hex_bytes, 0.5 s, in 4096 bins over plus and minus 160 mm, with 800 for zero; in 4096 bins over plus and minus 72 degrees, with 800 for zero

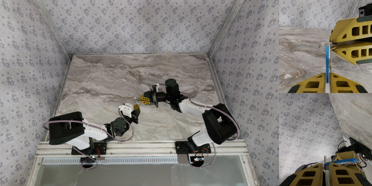R 5 768 410, -98 19 -1, 18 90 -40, 5. L -20 801 381, 53 8 85, 83 -28 -49, 2. Camera 947, -1 86 51, 100 1 0

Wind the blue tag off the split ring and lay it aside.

7D782A7FF880893819FFF7FB7EA7F67307BD840FFF
